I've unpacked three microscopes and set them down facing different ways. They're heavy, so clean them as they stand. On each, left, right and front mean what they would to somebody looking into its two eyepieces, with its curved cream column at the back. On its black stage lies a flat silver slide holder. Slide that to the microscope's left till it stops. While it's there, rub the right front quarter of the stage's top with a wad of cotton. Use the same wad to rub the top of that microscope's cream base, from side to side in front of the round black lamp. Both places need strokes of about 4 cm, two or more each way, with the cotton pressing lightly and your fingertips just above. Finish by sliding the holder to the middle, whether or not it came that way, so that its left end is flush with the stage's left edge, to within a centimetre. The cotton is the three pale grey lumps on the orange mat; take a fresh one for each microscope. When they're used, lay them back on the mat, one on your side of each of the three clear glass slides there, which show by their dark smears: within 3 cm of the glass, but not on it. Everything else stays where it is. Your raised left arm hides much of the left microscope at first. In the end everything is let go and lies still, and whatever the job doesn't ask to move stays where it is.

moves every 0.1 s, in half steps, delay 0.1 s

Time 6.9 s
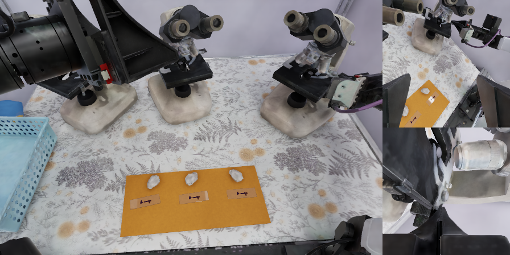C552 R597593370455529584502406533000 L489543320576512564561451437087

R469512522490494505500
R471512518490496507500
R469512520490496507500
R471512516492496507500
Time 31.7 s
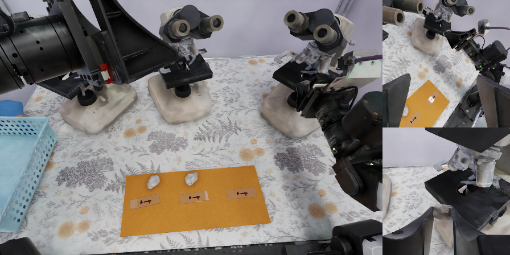C552 R566589353501492600600498498022 L489543320576512564561451437087

R510508493502546502490
R516512495504546504490
R520518495504544504490
R522524495504542506490
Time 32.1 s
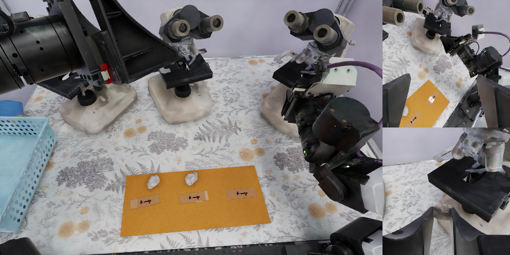C552 R564594352517495598598497483022 L489543320576512564561451437087

R522528495504540506490
R522530497503540508490
R524530500503538508490
R524530500503538510490
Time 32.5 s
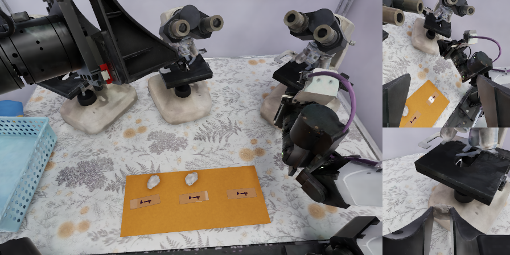C552 R564602351532498595595495468022 L489543320576512564561451437087

R526526506505536510490
R525524512507534512490
R527520520507534512490
R526514526509534513490
